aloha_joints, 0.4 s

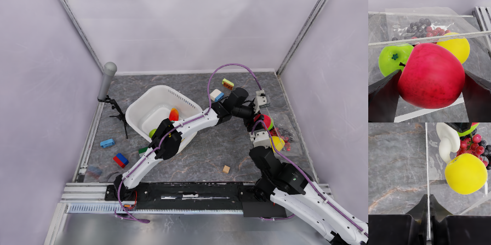R joints 45 22 28 -57 43 13, 159 -299 118, 81 -16 -56, 9 -92 39, 2. L joints -57 145 131 -6 38 4, 282 -314 157, -12 -95 -27, -99 8 15, 74. Camera -112 15 853, 50 3 -87, 1 -100 -3
[-0.995, 2.535, 2.283, -0.108, 0.670, 0.079, 0.88, 0.781, 0.391, 0.489, -0.989, 0.747, 0.218, 0.02]

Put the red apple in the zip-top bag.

[-0.999, 2.542, 2.287, -0.100, 0.668, 0.073, 0.40, 0.780, 0.392, 0.494, -0.970, 0.745, 0.213, 0.00]
